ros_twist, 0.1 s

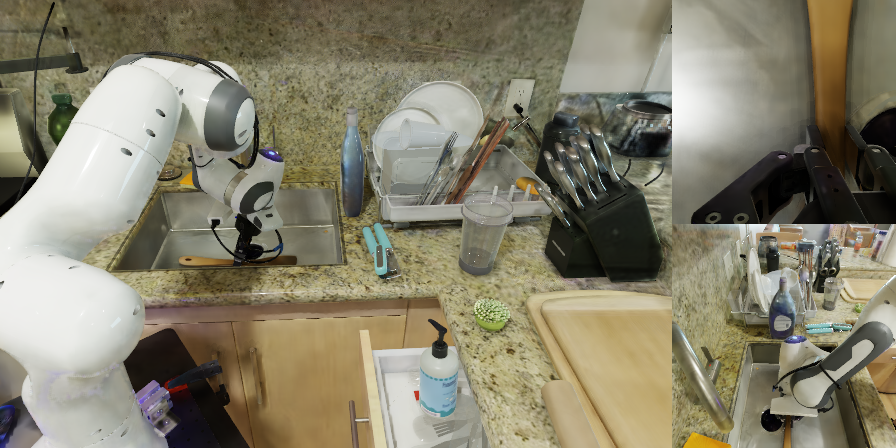R 429 458 -145, -27 22 -94, 64 77 0, 22. Camera 36 -480 612, 52 66 -54, 78 -62 0

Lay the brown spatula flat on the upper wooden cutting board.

twist: {linear: {x: -0.005, y: -0.005, z: 0.075}, angular: {x: 0.00, y: 0.00, z: 0.00}}
gripper: {position: 0.000}
